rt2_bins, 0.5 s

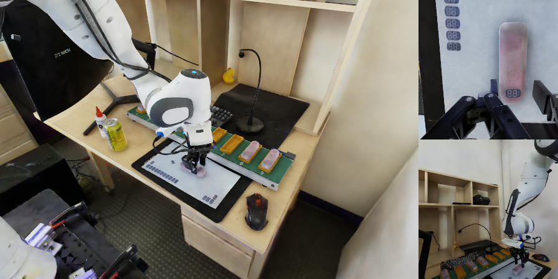R 521 -104 37, -1 0 -100, 100 3 -1, 46. Camera 86 -468 632, 62 45 -64, 58 -81 -1

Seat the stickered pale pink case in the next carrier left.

0 128 141 124 129 129 132 122
